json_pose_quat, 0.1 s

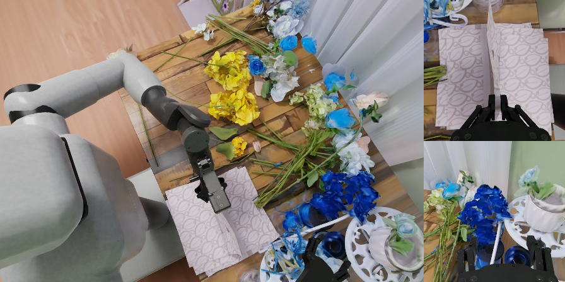R 466 -325 273, 92 25 -29, 27 -96 3, 72. L 268 -90 158, -5 -58 -81, -100 7 1, 8. Camera 240 -126 964, 12 24 -96, 90 -44 0
{"right": {"position": [0.466, -0.325, 0.273], "rotation": [0.071, -0.793, -0.118, -0.593], "gripper": 0.072}, "left": {"position": [0.268, -0.090, 0.158], "rotation": [0.228, 0.651, -0.694, 0.206], "gripper": 0.008}}

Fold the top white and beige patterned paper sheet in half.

{"left": {"position": [0.251, -0.085, 0.157], "rotation": [0.217, 0.650, -0.699, 0.205], "gripper": 0.000}}
